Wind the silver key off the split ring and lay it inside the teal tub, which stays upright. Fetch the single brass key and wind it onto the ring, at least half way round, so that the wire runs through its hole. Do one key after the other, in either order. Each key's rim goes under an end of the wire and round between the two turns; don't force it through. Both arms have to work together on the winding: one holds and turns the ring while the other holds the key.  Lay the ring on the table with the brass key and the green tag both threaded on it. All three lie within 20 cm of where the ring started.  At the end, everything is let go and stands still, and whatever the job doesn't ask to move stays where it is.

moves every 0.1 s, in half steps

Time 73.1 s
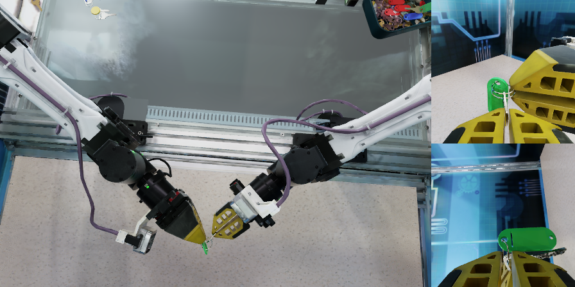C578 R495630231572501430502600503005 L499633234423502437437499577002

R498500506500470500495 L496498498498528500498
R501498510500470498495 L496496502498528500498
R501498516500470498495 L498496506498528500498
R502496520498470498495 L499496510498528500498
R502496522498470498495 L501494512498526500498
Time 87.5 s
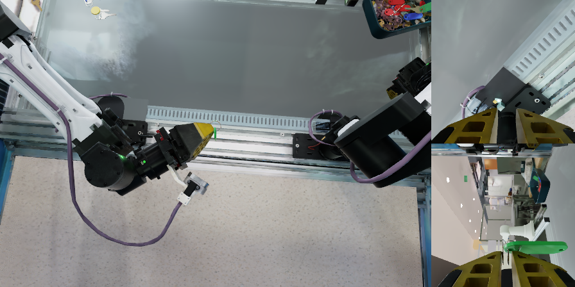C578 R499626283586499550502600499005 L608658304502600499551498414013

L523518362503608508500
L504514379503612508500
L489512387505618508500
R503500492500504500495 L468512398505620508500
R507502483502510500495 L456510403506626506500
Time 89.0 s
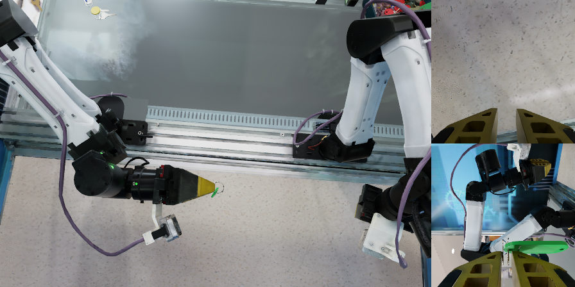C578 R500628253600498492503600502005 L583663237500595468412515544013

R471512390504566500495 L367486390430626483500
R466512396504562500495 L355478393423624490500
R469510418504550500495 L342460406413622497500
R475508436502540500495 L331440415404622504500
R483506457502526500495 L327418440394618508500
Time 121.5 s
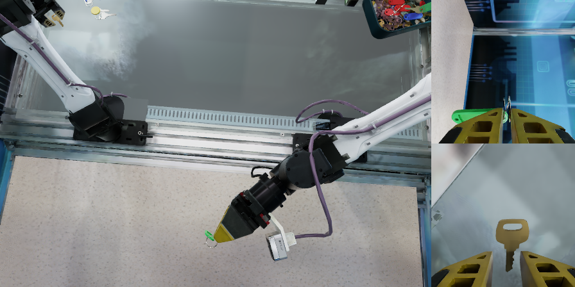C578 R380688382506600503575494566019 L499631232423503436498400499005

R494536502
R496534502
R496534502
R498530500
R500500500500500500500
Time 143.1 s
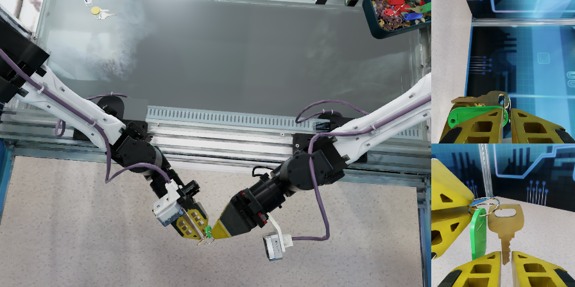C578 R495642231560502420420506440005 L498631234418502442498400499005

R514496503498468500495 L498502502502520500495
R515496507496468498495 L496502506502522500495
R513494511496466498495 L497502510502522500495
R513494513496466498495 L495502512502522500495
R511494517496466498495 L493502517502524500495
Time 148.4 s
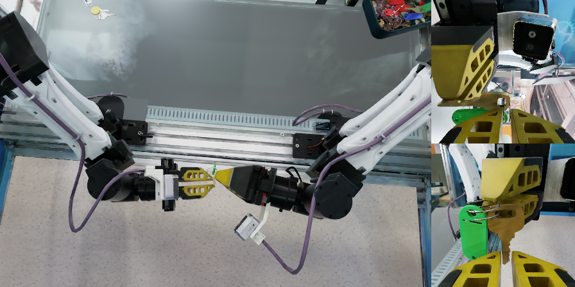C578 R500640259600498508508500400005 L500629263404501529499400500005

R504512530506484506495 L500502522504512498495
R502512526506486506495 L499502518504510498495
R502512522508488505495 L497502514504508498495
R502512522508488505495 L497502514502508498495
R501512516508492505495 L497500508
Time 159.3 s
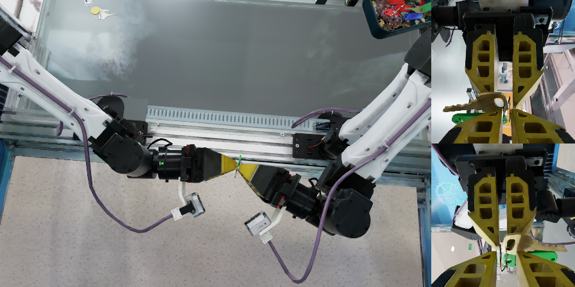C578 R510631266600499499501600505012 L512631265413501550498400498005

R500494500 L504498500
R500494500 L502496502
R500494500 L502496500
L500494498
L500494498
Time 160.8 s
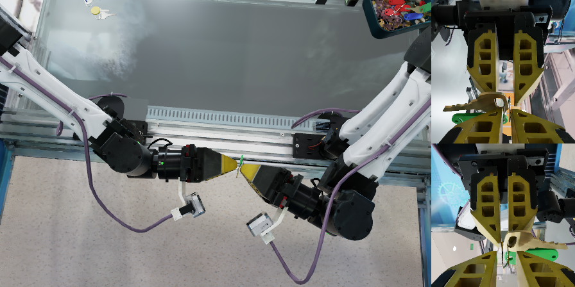C578 R510631266600498499502600505012 L512630265413501550498400499005

hold
hold
L500504498
L500506498
L500508498
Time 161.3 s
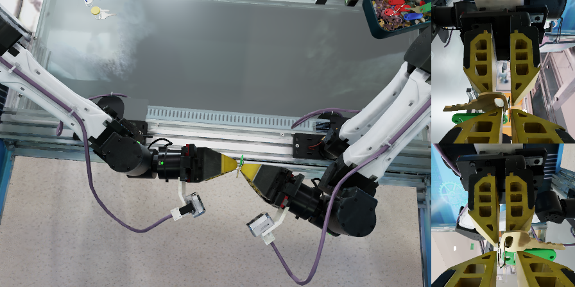C578 R510630265600497499503600505012 L512629265413501550499400500005

L500508498
L500508498
L500506498
L500506500
hold
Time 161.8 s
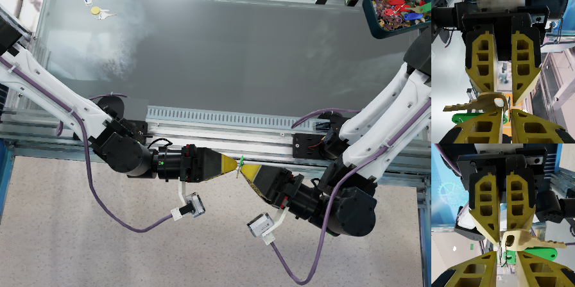C578 R510630266600498499502600505012 L512630265413501549499400500005

hold
hold
hold
R500500502498500500487
R500500502498500500487
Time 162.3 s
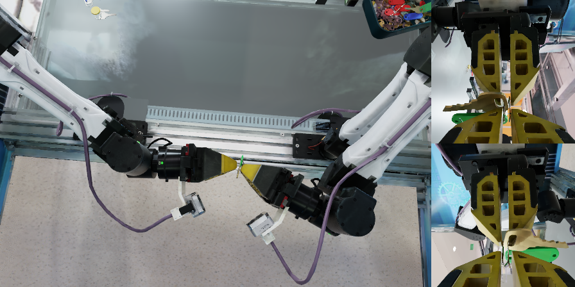C578 R510630266600498498502600505005 L512630265413501549498400499005

R500500500498500500495
R500500500498500500495
R500500500498500500495
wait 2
R498500500 L498500500500500500508
R496500498500498500495 L494500498500498500500
R488498497500494500495 L490498497502494500514
R482498495500490500495 L484498495502492500505
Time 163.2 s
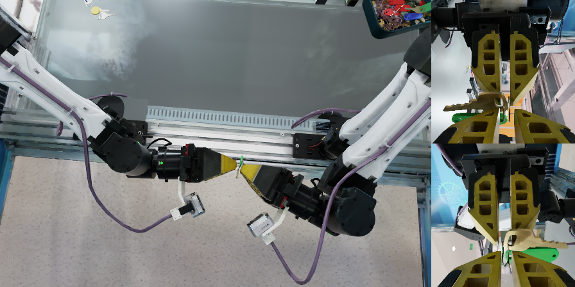C578 R510630265600498499502600505005 L512630265413501549498400499013

R472496496500486500495 L483496487498488502500
R464496501500480500495 L482496481494486504500
R461496517500468500495 L483496489471490516505
R462496533502458500495 L480498502448496528505
R466498553502448500495 L477496520421502542500
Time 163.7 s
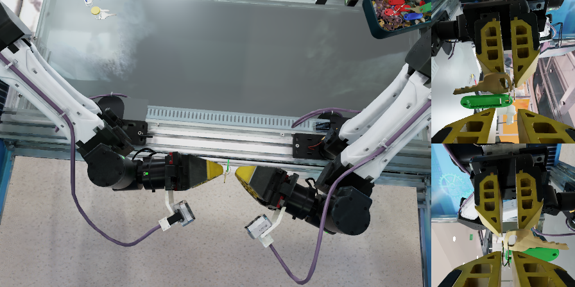C578 R503630264600498509502600504005 L509631264411501545504400509015

R471494562502444500495 L476496532404506552500
R473494568502444498495 L479496538392510561500
R477492568500444498495 L483496539389510565500
R481492568500448498495 L487496541387512571500
R483494568500452498495 L492498545387516573500
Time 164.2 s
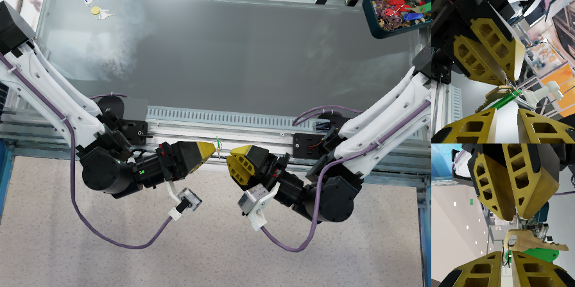C578 R500629275593497538501600506005 L506632273416500554536427557015

R489494569500456498495 L496496548390518577500
R494496573500458498495 L498496550392520579500
R499500564500466498495 L498498550407520572500
R500504550500474500495 L498498546423520562500
R502508530502486502495 L497498536447514544500
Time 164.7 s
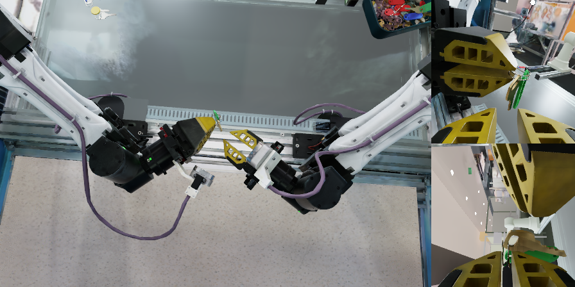C578 R500627287582495557503600504005 L505633281423500564562482576015

R503510516504492504495 L496496526466508529500
R502510506504496504495 L497494516479504518500
R500510502 L499494510487502511500
R500510500 L498494506491500507500
R500510500 L500494504494500506500
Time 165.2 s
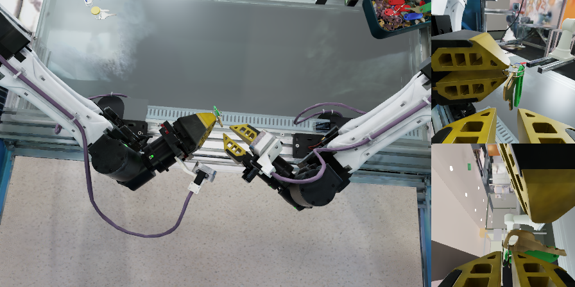C578 R500627289581495559503600504005 L505634283425501566566495575015

R500510500 L498490504494500506500
R500510500 L498490504494500506500
R500510500 L498490504494500506500
R498508502 L500490502496500506500
R498506502 L500490500
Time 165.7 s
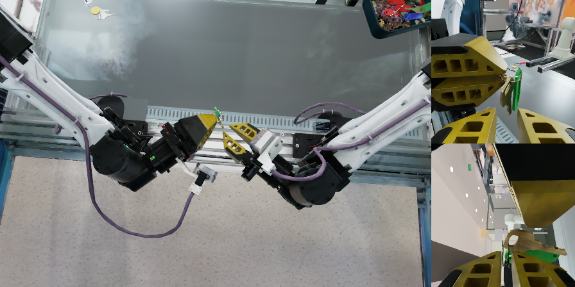C578 R500627288581495559502600505005 L505633284425501566566497575015

R498506502 L500492500
R498506502
R498504502
hold
hold
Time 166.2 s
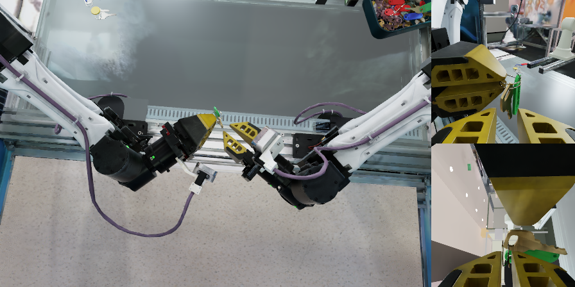C578 R500628289581495559502600506005 L505632284425500566566499575015

hold
hold
L500504500
L500504500
L500504500
L500504500
L500504500
L500504500
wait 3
L496502500
R498502500 L494500500500498500500
R496502498 L488500501500494500500
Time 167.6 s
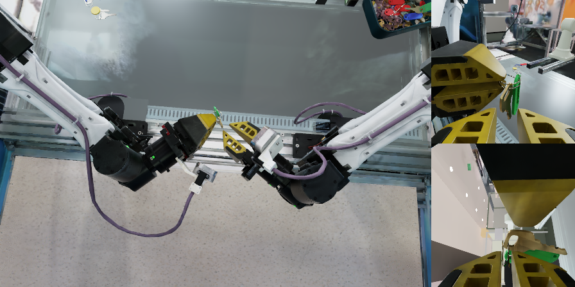C578 R500628289581495559501600506005 L505632284425500566566498575015

R496502498498500500495 L484498501500492500500
R496498498 L482498501500492500500
L484498503500492500500
R500496500 L484498505500494500500
R500496500 L490498503
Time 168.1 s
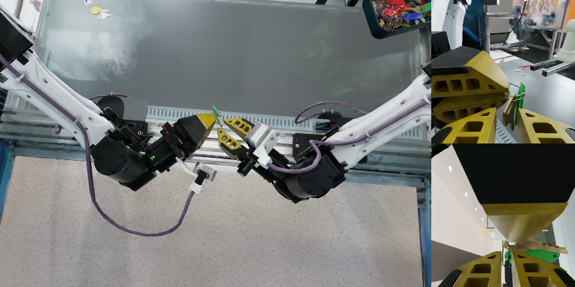C578 R500629289580496560500600506005 L502632286423499564564498577015

R500494500 L492500501
R500494500 L494500498
R500494500 L496500500
R502496498
R502498498
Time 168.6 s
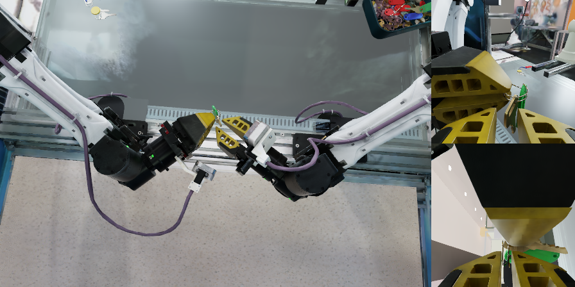C578 R499629289580496560501600505005 L502632286422499563563498578015

R502496498
R502496498
R502496498
R502496498
R502496498 L500496500
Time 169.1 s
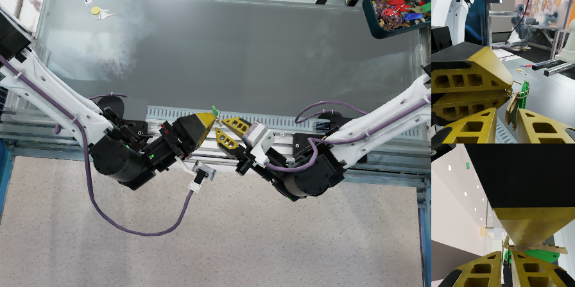C578 R499629289580496560501600505005 L501633286422500563563497578015

R502496498 L500494500
R502496498 L500492500
R502498498 L500492500
L500492500
L498494500
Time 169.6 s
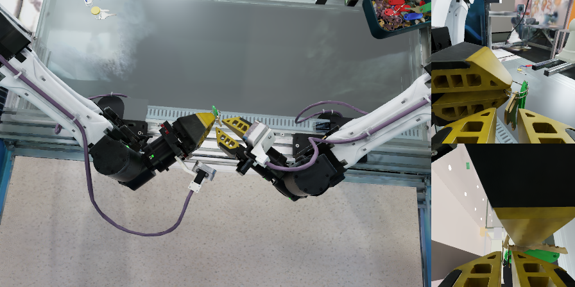C578 R499629289580496560501600505005 L502633286422500563563498578015

L498494500
L498496500
hold
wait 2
R502500498 L502500500
R502500496
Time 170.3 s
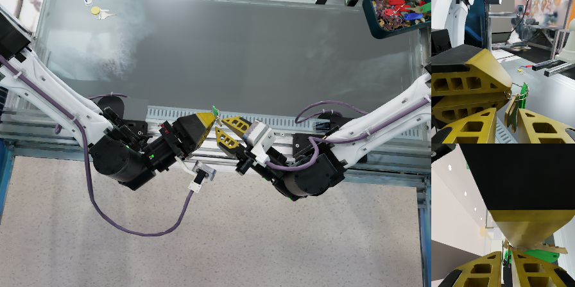C578 R499628289580496560501600505005 L501632286422500563563498578015

R500500494 L504500500500502500492
R500500494 L504500500500502500492
R498498494 L504500500500502500488
R498496496 L504500500500502500494
R498496498
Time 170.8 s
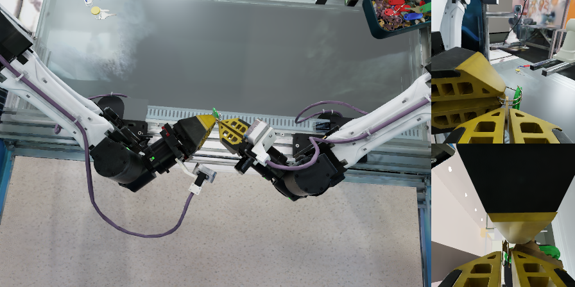C578 R500629288581496559500600506005 L502632287423500564564498577002

R498496500
R498496500
R498496500
R498496500
hold
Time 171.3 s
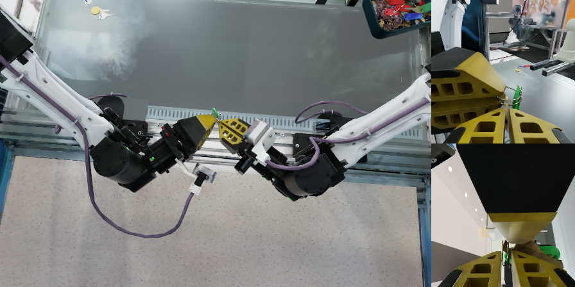C578 R500629288580496559500600506005 L502632287423500564564499577002

R498498496498502498495 L500502494
R497498492 L499502492500496500499
R499498482500508500495 L501502482500494498499
R498498474500512500495 L500502474502490498499
R499500460502520500495 L499502462502484498499
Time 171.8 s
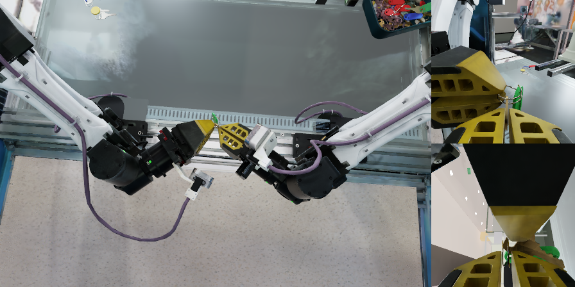C578 R499628286582496557501600505005 L502632284421499561561499579002

R498500452502524500495 L498504454502482498499
R498502446504528500495 L498506450504478496499
R498504444504528500495 L498506450506478496499
R498506446506530502495 L498508452506478496499
R500506446506530502495 L498510452508478493499
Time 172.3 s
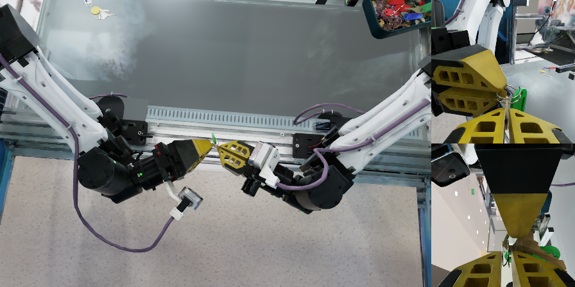C578 R498628274591495541503600506005 L501631273412499548548499588002

R500508446508530501495 L498512452508476493499
R500510446508532501495 L498514452509476493499
R500514446510532501495 L498518452511476491499
R500516444510534503495 L498520452513476491499
R500520444512534503495 L498524454515476491499
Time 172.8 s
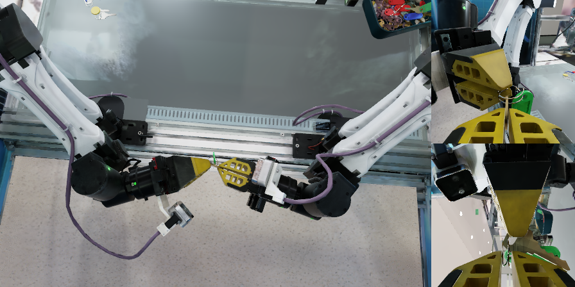C578 R498628265597493525505600508005 L501631264406499533533498594002

R498522444512536503495 L496526454515476489499
R498528444514536503495 L496530454515474489499
R498532444516536505495 L496534454517474489499
R498536444516536505495 L497538456519474486499
R498538444519538507495 L497542456519474486499
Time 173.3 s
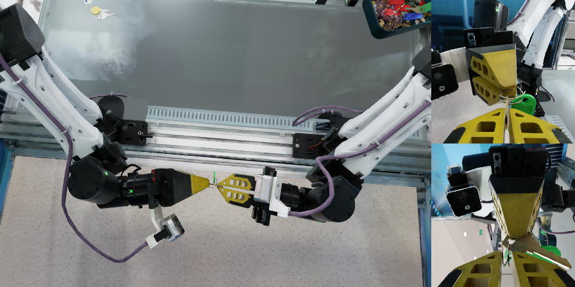C578 R498628257599492510507599510005 L501631256402499519519496598002

R496542444519538507495 L495546458519474486499
R496546444519538507495 L495548460519474486499
R496550446521538508495 L495552460519474486499
R496552448521538508495 L497554462519474484499
R496552450519538509495 L497554466519474486499
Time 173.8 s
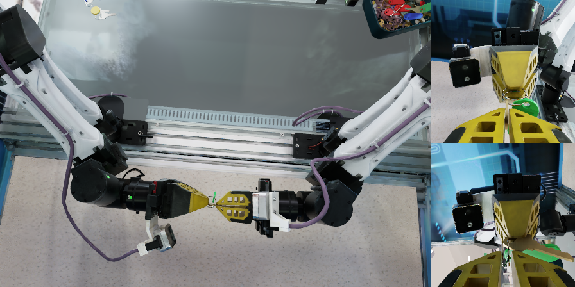C578 R497631248599493490509599514005 L500634246400501500500491600002

R494554452519538511495 L500556470517476485499
R492554454519540511495 L498556474517476487499
R493556458517538511495 L498558478517476485499
R495558464515536511495 L496560480515476485499
R495556468513534511495 L498560480515476485499
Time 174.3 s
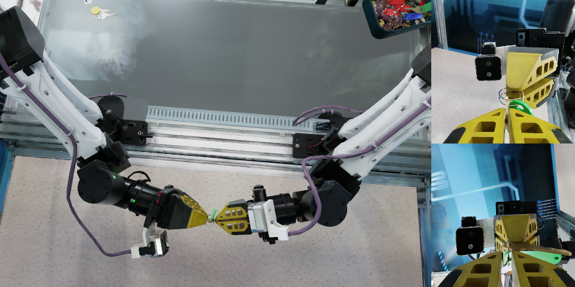C578 R497634240595495469511598518005 L500637239402505482482488598002

R494556470513534513495 L499558484513476485499
R492554473511534513495 L497556488511478485499
R492554475511534513495 L497556490509478485499
R492552479509532513495 L496554494509480487499
R491548485507526513495 L496550502509486487499
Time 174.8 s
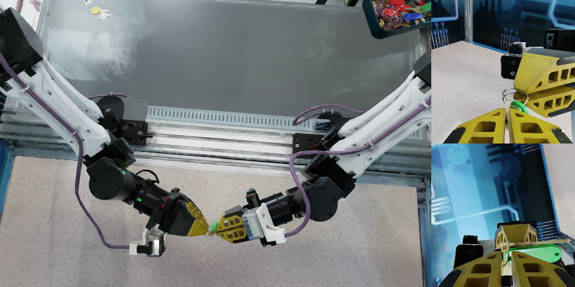C578 R497637235588498453512597520005 L500640234407509465464487592002

R491548487507526513495 L496550504507486487499
R491546487507528513495 L494548506505486488499
R491546487505530514495 L495548508505482488499
R491546489505532514495 L495548508505482486499
R489544493505530514495 L495544512503486488499
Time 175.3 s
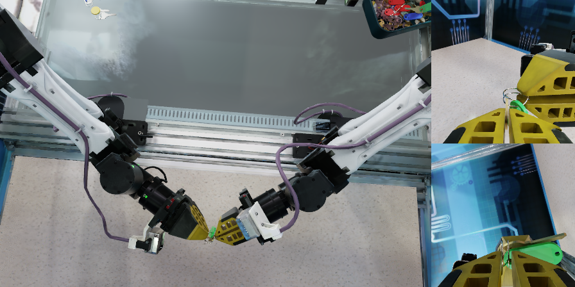C578 R497639232580501440513597520005 L500642232414511451450489586002

R490540497503526512495 L493542517503490488499
R490538499503520512495 L493540519503494490499
R490536501503514512495 L494538521503498490499
R490534503503510512495 L494536521503504492499
R490532503503508510495 L494534523503506492499
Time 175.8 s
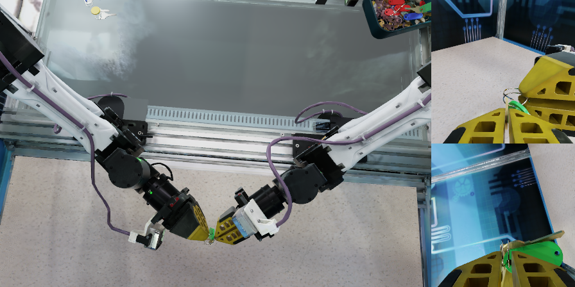C578 R497640231575502434514597519005 L500643231418513444443491582002

R490532503503506510495 L494534523505508492499
R490532505503506510495 L494534523505508492499
R490528503503504510495 L493528519504508494499
R492518499501506508495 L495520514502508496499
R494508496 L495510510502506498499
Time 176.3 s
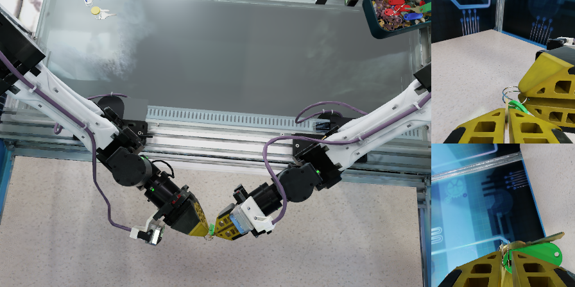C578 R496645233574507433509597520005 L499647233418517446444491582002

R496500496 L497500508
R498496498 L498498504
R500494500
R500494500
R500494500
R500494500
R500494500
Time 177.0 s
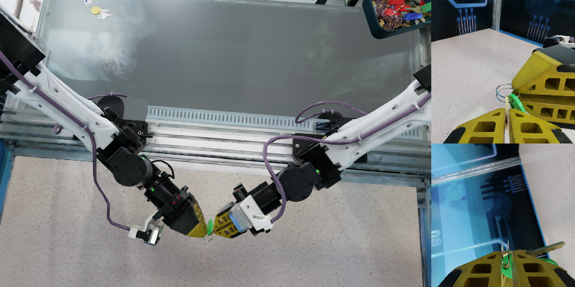C578 R496645232573508432508598520005 L499647234417517447445491583002

R500494500
R500494500
R500494500
R502494502
R500494502
R500494500
R500494500
R500494502
R500494502
R500494500
R500494500
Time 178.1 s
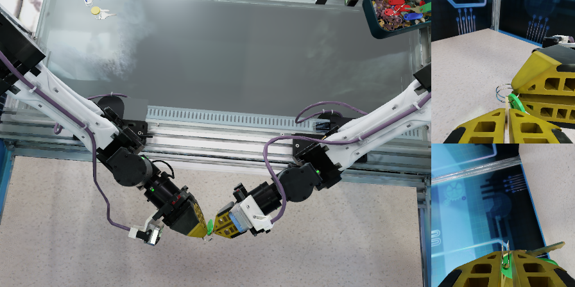C578 R496645232573508432508598520005 L499647234417517447445491583002

R500496500 L500498500500500500515
R500496500 L500498500500500500515
R502496502 L500498498500498500511
R504502504 L503492492498494502500
R504506504 L503490490496494502500
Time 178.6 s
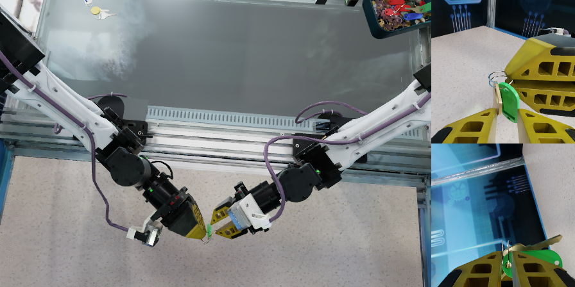C578 R495644232572506431510598519005 L499648235415518450448490585015

R504506504 L503490490496494502500
R504506504 L503490492496494502500
R502506502 L501490492498494502500
R502506502 L510490499
R502506502 L519488507
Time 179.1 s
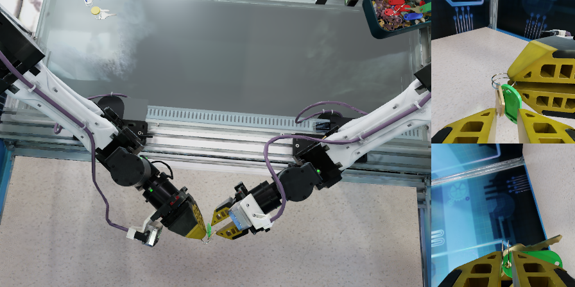C578 R495644232572506431510598519005 L499648235416518449447491584015

R502506502 L538488519
R502506502 L553500530
R502506502 L551510508504494494500
R502506502 L541518481505488490500
R500512498499500510495 L549520438507474485500
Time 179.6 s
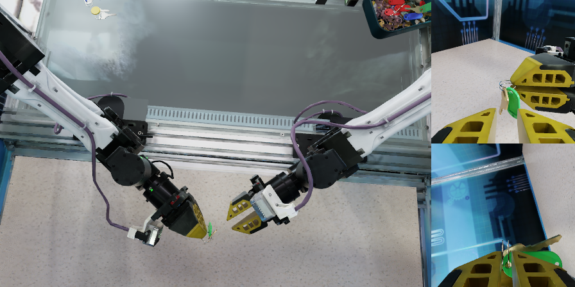C578 R495644232573506432510598519005 L508642237417512445444491582015

R498518494493500519495 L569510406507462483500
R493532487481500542495 L595484386503452486500
R488542479471500562495 L611458381499446490500
R482554475462496583495 L628448390497444490500
R478556470458492598495 L637454401499444488500
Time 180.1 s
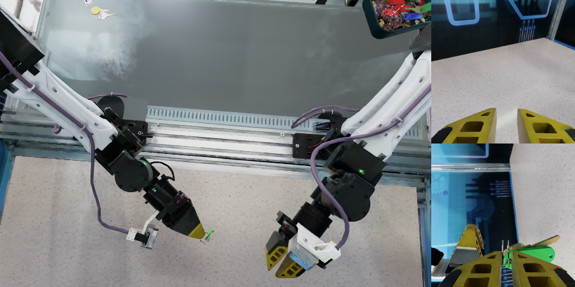C578 R494650230570518431482598507005 L529638214443516419418496557015

R472558472454486606495 L638464421501448488500
R468560478455478610495 L633468435503452488500
R463560485455472612495 L603476458505464490500
R459560489457466612495 L576478472504474494500
R456556496461458611495 L539486487504486496500
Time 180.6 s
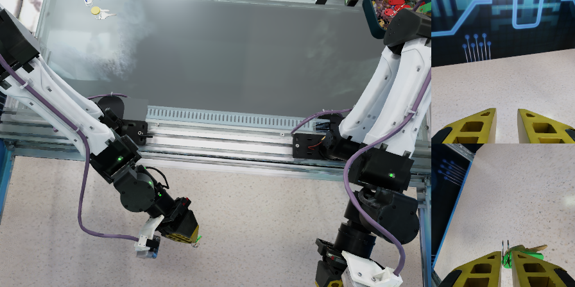C578 R488661227560542432428566478005 L551633203469519407405500532015

R452552498465454611495 L519490492502494498500
R450546504468452603495 L508488495
R452542508474450596495 L506484496
R462536507483462570495 L506484496
R472528500489476543495 L506484496
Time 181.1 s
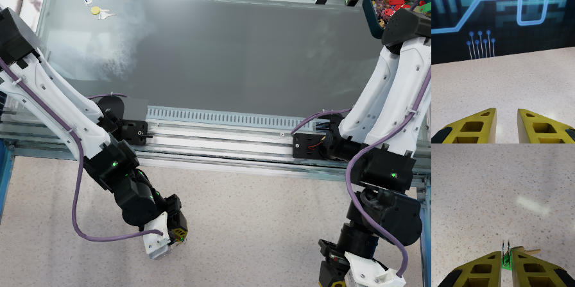C578 R481669228550560438415519451005 L552634203470521407405501531015

R489530489494488523495 L504484496
R500538478497494512495 L502488496
R510550471499496508495 L500496498
R517546463
R521532458494498498495 L498504500
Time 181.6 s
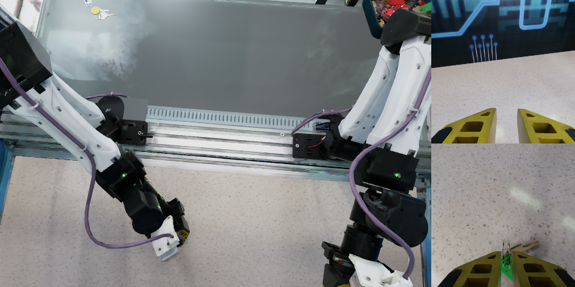C578 R481678226546567441416510447005 L553631203471519406404501530015

R523524456492500497495 L498504500
R523512456492500495495
R526504454489500493495
R523494458489500493495
R519492462490500495495
